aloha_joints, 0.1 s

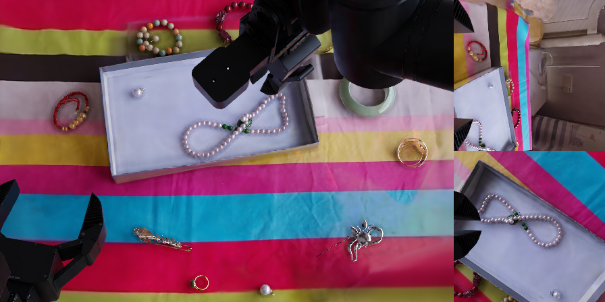R joints -92 -26 104 -87 -3 18 68, 514 -42 111, 8 8 -99, 73 68 11, 12. L joints 46 13 5 -147 11 24 -3, 362 215 138, 94 -18 -29, -19 -98 2, 94. Camera 145 7 851, 34 0 -94, -1 -100 -1
[0.798, 0.224, 0.093, -2.565, 0.199, 0.412, -0.054, 1.00, -1.602, -0.449, 1.810, -1.523, -0.051, 0.314, 1.193, 0.13]

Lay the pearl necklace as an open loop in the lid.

[0.798, 0.224, 0.093, -2.565, 0.199, 0.412, -0.054, 1.00, -1.554, -0.389, 1.839, -1.380, -0.029, 0.188, 1.184, 0.21]
